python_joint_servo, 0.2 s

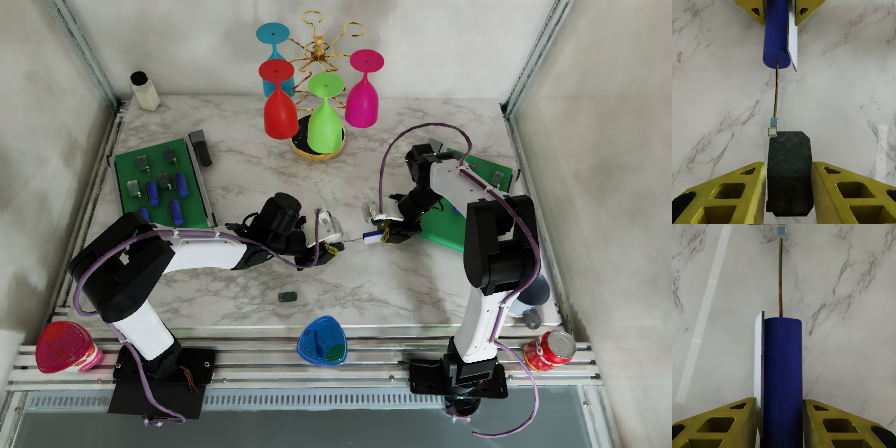R joints 15 109 77 -60 -30 -94, 307 -147 66, -15 47 -87, 96 29 -1, 22. L joints -42 95 43 12 22 19, 261 -26 74, 25 -76 -60, -95 -31 0, 23. Camera -175 -30 946, 49 0 -87, 4 -100 3
right.servo_j([0.254, 1.905, 1.336, -1.056, -0.521, -1.634])
right.gripper.move(0.022)
left.servo_j([-0.725, 1.661, 0.748, 0.207, 0.384, 0.331])
left.gripper.move(0.023)

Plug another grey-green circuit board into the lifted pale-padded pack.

right.servo_j([0.286, 1.912, 1.337, -1.069, -0.643, -1.647])
right.gripper.move(0.000)
left.servo_j([-0.737, 1.662, 0.774, 0.281, 0.417, 0.328])
left.gripper.move(0.000)
